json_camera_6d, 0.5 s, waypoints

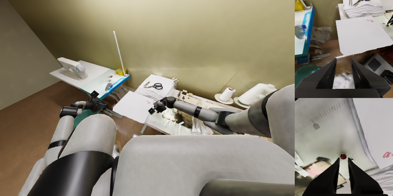R 99 120 758, -6 60 80, -59 -67 46, 23. L -361 55 668, 45 3 89, 79 45 -42, 39. Base. Camera 669, -2 -68 -74
{"right": {"position": [0.099, 0.120, 0.758], "rotation": [-0.806, 0.444, -0.391, -0.589, -0.667, 0.456], "gripper": 0.023}, "left": {"position": [-0.361, 0.055, 0.668], "rotation": [0.411, -0.894, -0.179, 0.792, 0.447, -0.416], "gripper": 0.039}, "base": [0.000, 0.000, 0.000]}

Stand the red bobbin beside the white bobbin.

{"right": {"position": [0.086, 0.096, 0.697], "rotation": [-0.806, 0.449, -0.387, -0.589, -0.673, 0.447], "gripper": 0.024}, "left": {"position": [-0.361, 0.055, 0.669], "rotation": [0.411, -0.894, -0.179, 0.792, 0.447, -0.416], "gripper": 0.040}, "base": [0.000, 0.000, 0.000]}
